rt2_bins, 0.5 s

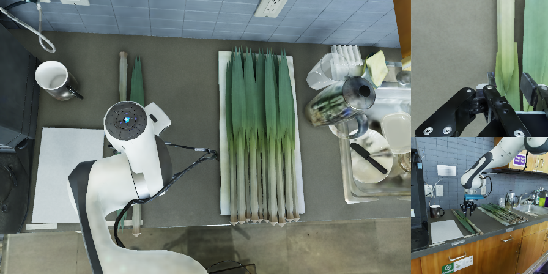R 612 198 186, 1 3 -100, 21 98 3, 36. Camera 489 141 998, 15 -16 -97, -16 -98 14

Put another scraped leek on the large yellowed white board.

0 128 132 127 128 127 137 148
